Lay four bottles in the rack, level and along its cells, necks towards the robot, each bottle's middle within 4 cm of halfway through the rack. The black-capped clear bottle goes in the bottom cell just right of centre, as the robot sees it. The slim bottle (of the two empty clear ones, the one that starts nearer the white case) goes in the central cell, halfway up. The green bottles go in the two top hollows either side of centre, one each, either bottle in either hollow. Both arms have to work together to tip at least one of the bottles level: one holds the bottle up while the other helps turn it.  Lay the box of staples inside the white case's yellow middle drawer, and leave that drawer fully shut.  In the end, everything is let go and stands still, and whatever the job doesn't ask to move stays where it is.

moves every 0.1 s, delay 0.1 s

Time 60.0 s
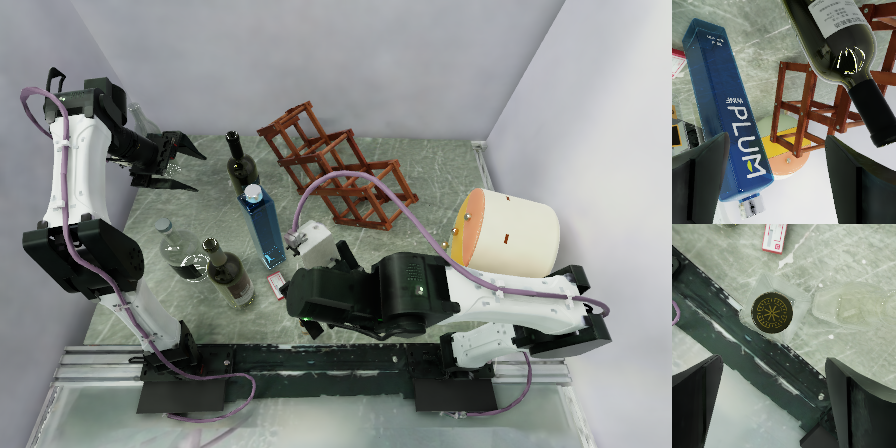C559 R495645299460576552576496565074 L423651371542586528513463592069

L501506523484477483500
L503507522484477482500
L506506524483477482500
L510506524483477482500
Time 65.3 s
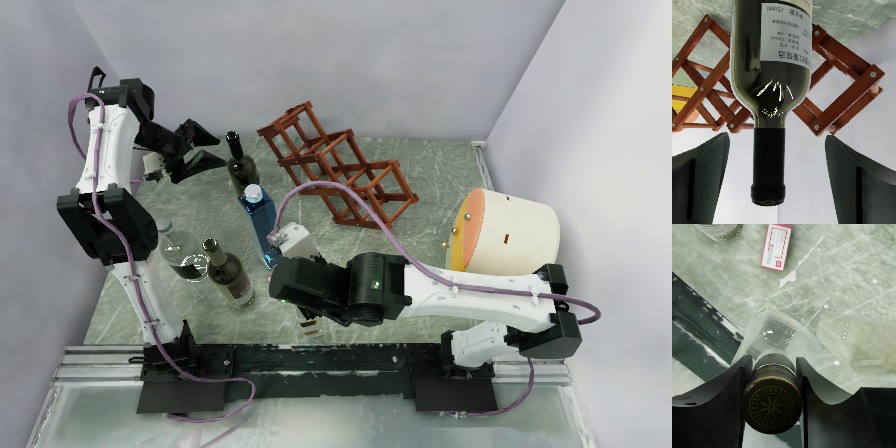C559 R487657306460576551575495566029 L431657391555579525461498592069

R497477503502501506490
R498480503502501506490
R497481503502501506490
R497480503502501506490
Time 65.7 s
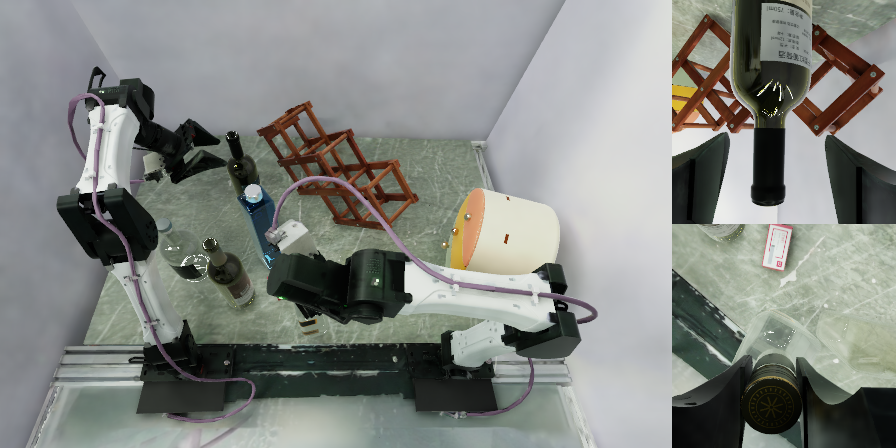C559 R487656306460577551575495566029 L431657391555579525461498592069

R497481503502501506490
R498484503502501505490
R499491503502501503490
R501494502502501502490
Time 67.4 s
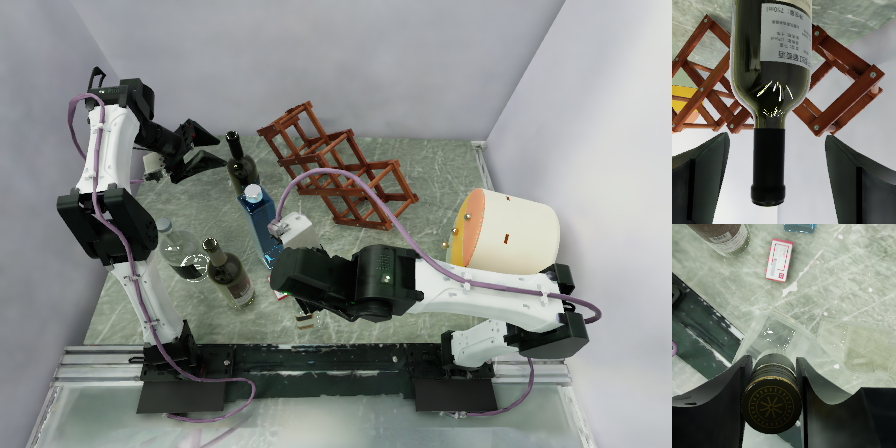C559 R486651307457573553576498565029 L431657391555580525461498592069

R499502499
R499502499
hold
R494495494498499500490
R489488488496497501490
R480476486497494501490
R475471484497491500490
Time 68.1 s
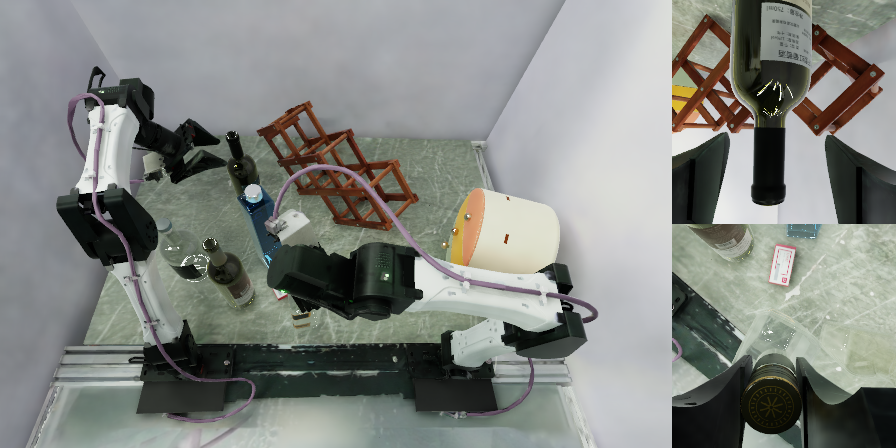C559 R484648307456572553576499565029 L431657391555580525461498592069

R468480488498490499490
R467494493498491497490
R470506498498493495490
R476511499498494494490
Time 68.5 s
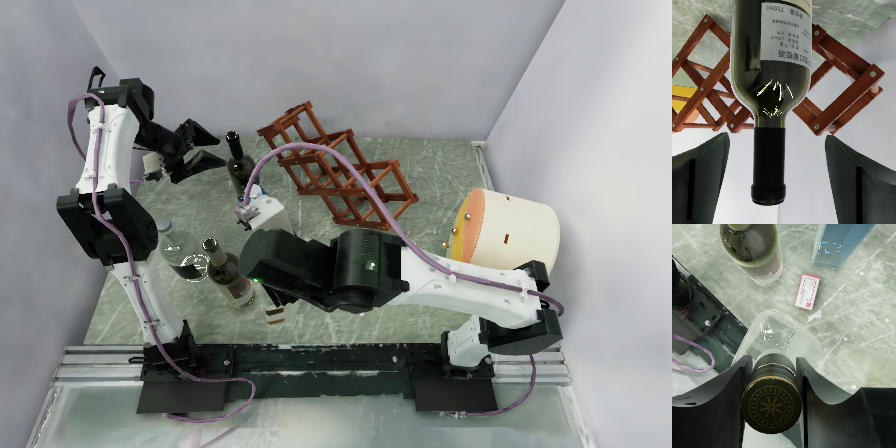C559 R473639306449569551572502569029 L431657391555580525461498592069

R486515499497496495490
R494515498497497495490
R499516499498498496490
R499518500498499495490
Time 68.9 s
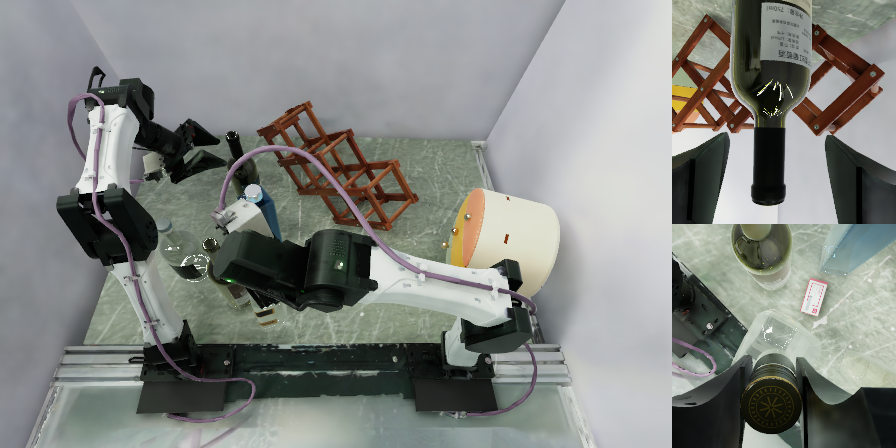C559 R467641306450571550570500571029 L431657391555580525461498592069

R499520500498499495490
R498521501498499495490
R498523501498500495490
R498523502498500495490
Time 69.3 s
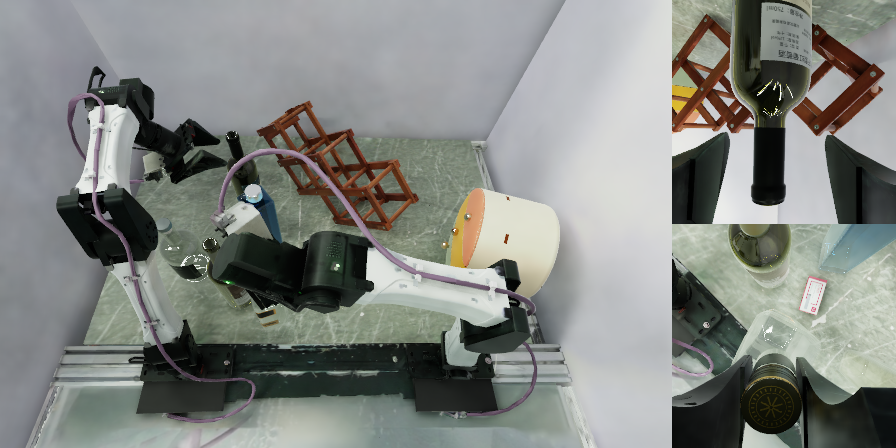C559 R467643306451572549570498571029 L431657391555580525461498592069

R497521502498500495490
R498517501498500496490
R499514501498500497490
R499512500498500498490
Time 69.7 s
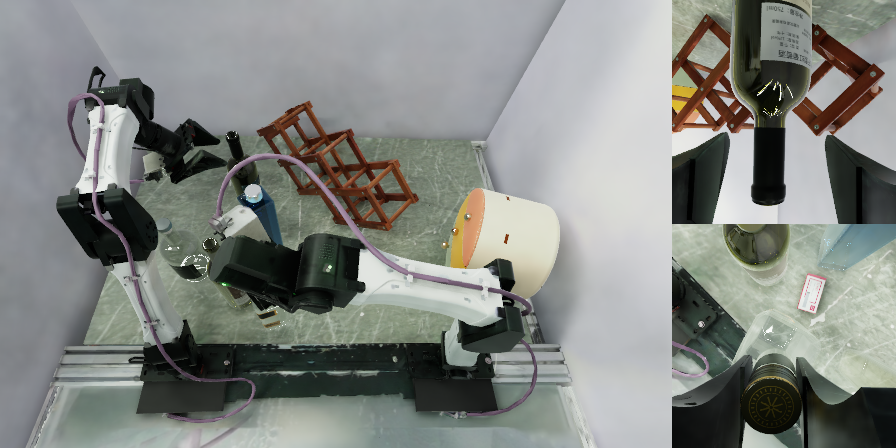C559 R467646307453573549570497571029 L431657391555580525461498592069

R500511500498499498490
R500511500498499497490
R501509500498499497490
R501506499
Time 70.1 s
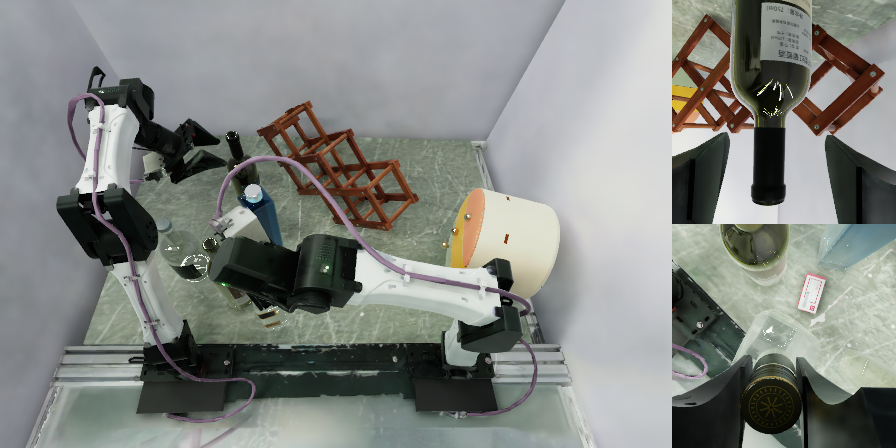C559 R467648307454574549570497571029 L431657391555580525461498592069

R501505498
R501504497
R501503498
R501502499
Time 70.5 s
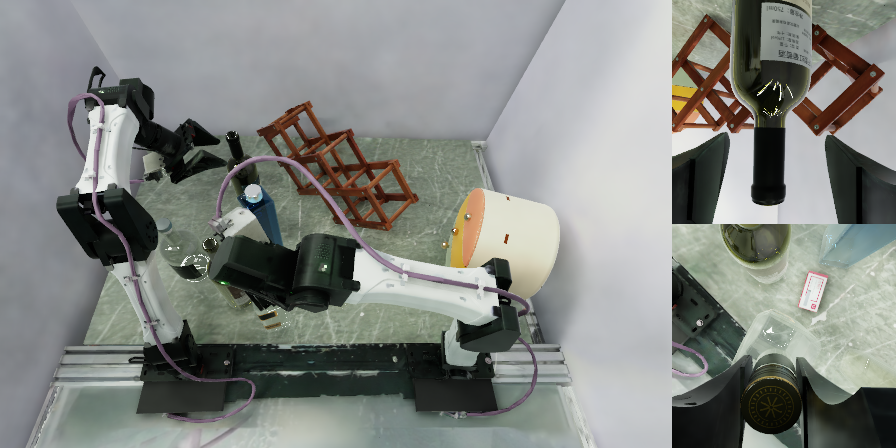C559 R466648307454574548570497571029 L431657391555580525461498592069

R501502500
hold
hold
hold
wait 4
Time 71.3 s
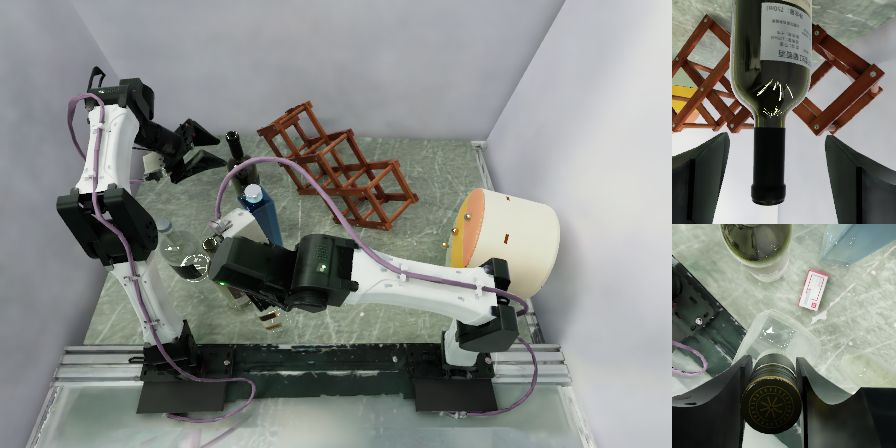C559 R466649307454575548570497572029 L431657391555580525461498592069

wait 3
R500502500
R500505500
R501508500500501500490
R499505500
R497501500500502503490
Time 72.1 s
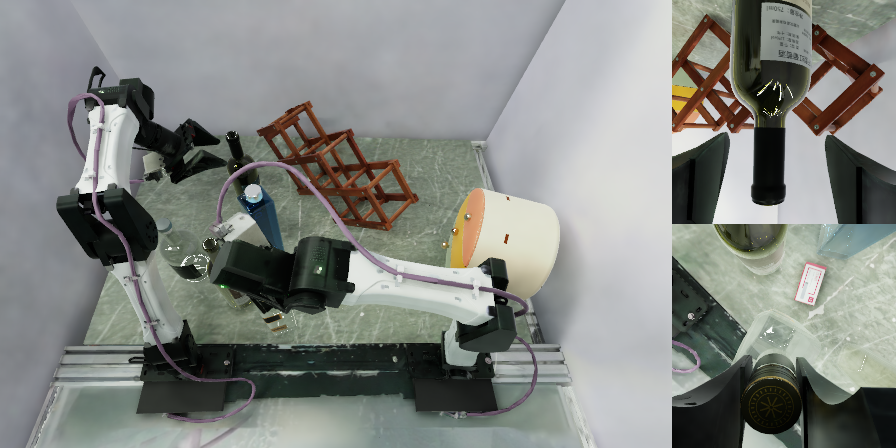C559 R468652307457577547569494572029 L431657391555580525461498592069

R495498500501502505490
R495501500501502505490
R496503500501502504490
R496500500501502505490
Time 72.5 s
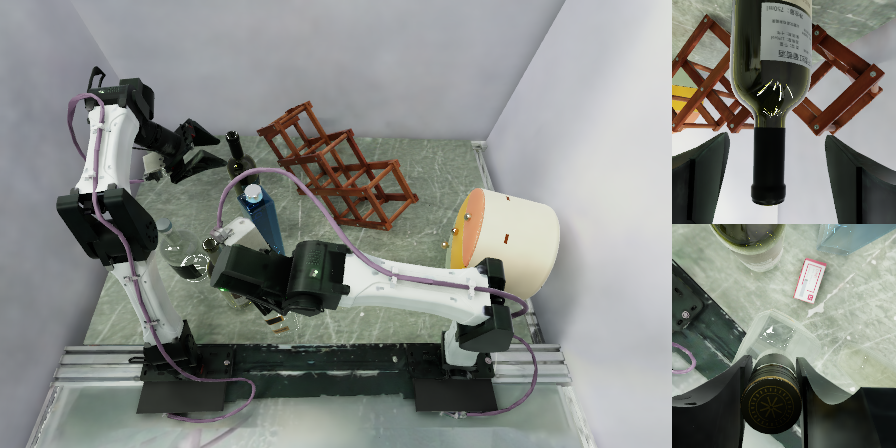C559 R468656307459578547569493572029 L431657391555580525461498592069

R495497500501502506490
R495496500501502507490
R496497500501502507490
R498500499501502505490
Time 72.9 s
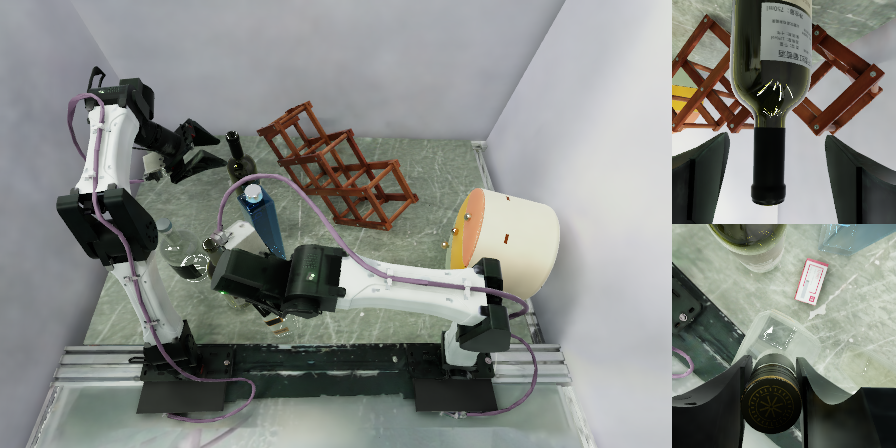C559 R467658307458577548570494572029 L431657391555580525461498592069

R499500499500502504490
R499502499500502503490
R500505499
R500500500500500500490
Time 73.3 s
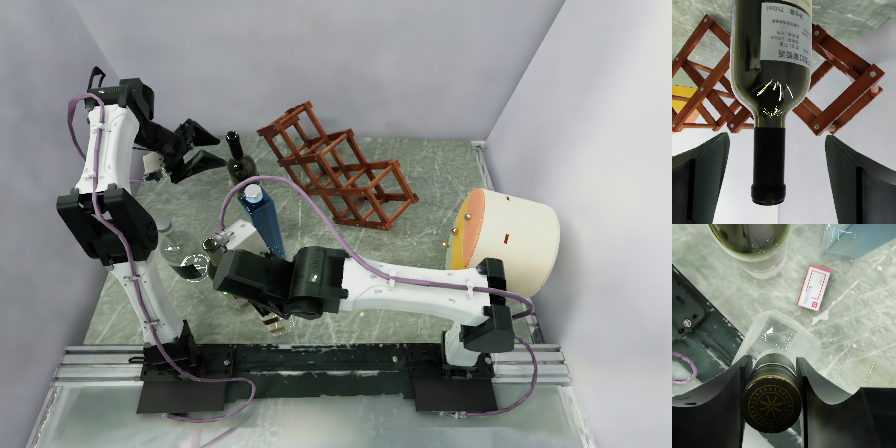C559 R466658307456575548570495571029 L431657391555580525461498592069

R500500500
hold
hold
R500500500500500500531
R500500500500500500531
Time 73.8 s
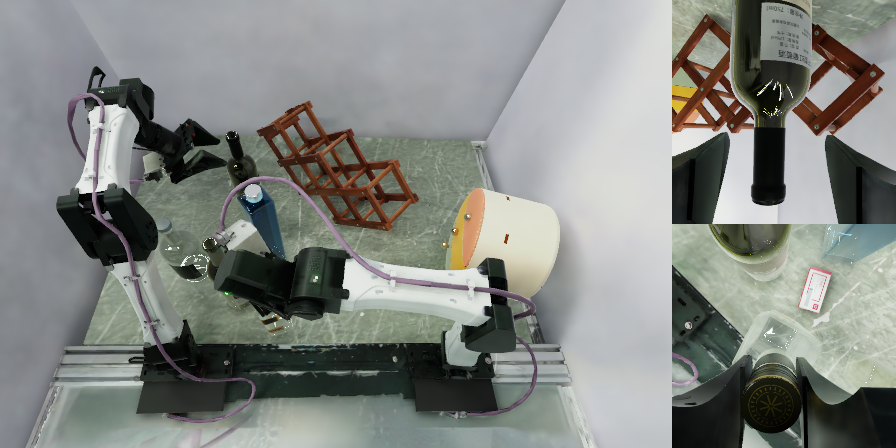C559 R466658308455575549570496571029 L431657391555580525461498592069

R500500500500500500530
hold
hold
hold
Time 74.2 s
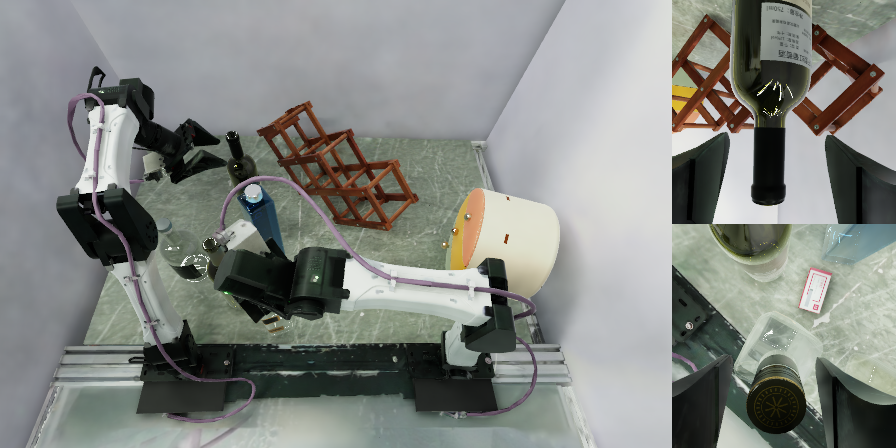C559 R466658308455575549570496571059 L431657391555580525461498592069

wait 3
R506493494
R512484489
R518476484
R523470481
R526467477
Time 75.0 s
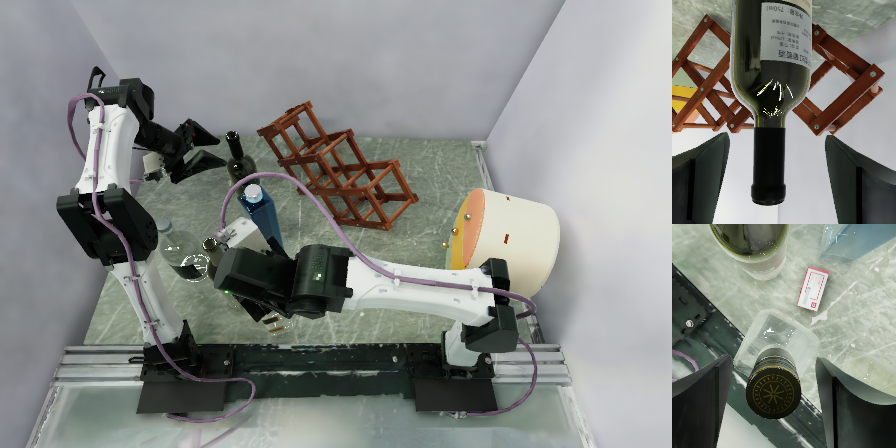C559 R467655307455575549570496571059 L431657391555580525461498592069

R528466476
R534463481500499502500
R539461486501498505500
R542464498502494511500
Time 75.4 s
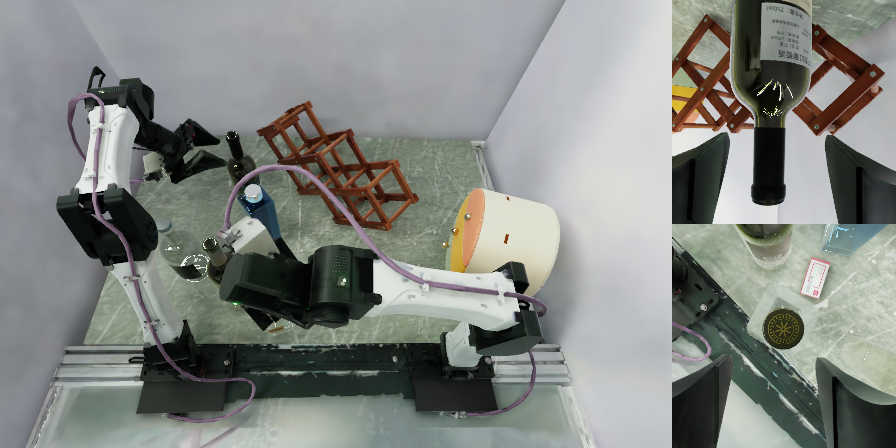C559 R472644301452574548569498572059 L431657391555580525461498592069

R540466507503491516500
R534478515505488519500
R521484520506486522500
R510491520507484524505
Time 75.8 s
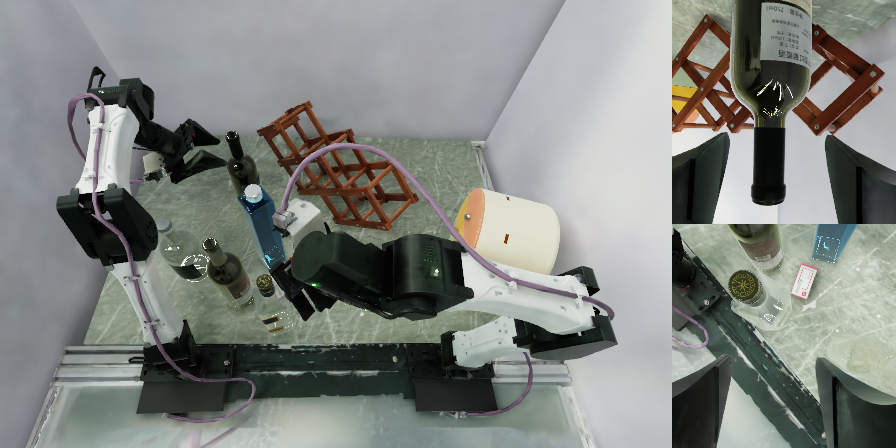C559 R487634304439564547565506576059 L431657391555580525461498592069

R504492517508482525505
R501491514510481526506
R500488512511481528500
R501487509513480529505
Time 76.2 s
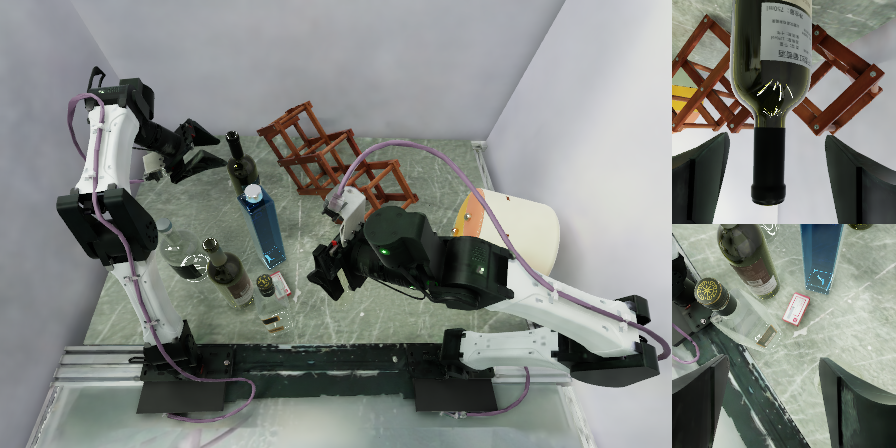C559 R495635313424547545557513581065 L431657391555580525461498592069

R501487508514480529500
R502487505515480529500
R503487503516480528500
R506488499517480527500
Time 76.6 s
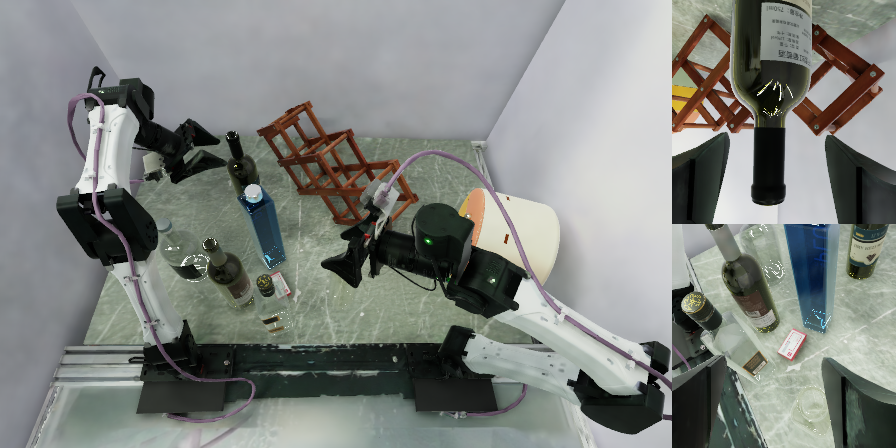C559 R500636320412523542547518587068 L431657391555580525461498592069

R509488497518480526500
R510490493518480524500
R510491490518481522500
R508495487517482518500
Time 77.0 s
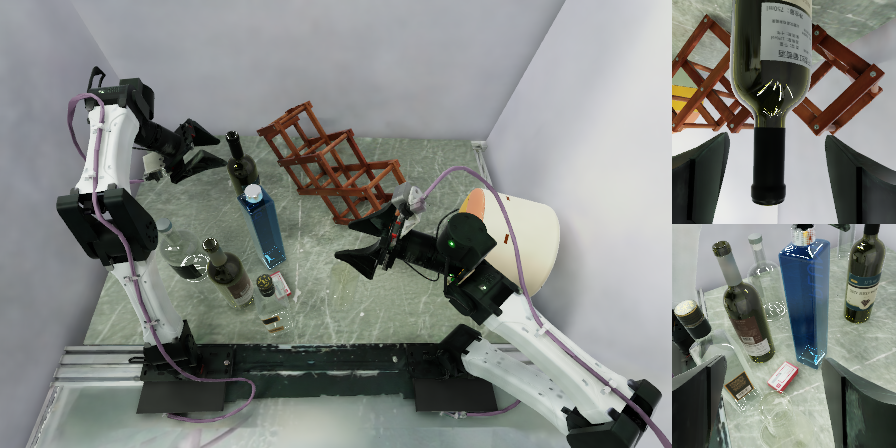C559 R506637326407497536536515592068 L431657391555580525461498592069

R507498485515483515500
R504497484512486511500
R502500484509488508500
R499506486506491505500
